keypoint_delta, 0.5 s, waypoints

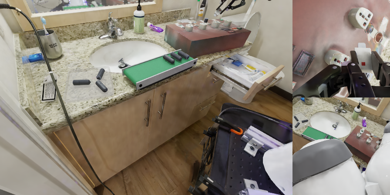R 390 174 836, -48 86 16, -73 -49 47, 23. Camera 354, 3 70 71, 100 -4 0

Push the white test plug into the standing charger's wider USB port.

R481502522513485571540514525
